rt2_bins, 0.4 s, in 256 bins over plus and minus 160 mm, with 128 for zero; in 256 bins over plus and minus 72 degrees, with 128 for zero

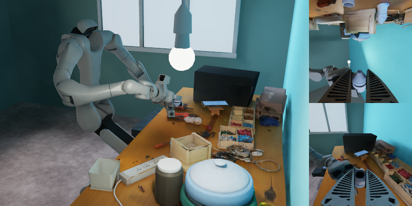R 533 14 244, 18 91 -38, 98 -19 1, 32. L 533 14 202, 52 -82 25, 84 54 0, 41. Camera 1074 -1590 828, -36 87 -34, 92 39 0

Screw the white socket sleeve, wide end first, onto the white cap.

0 128 128 128 128 128 128 200 128 128 128 128 128 128 200
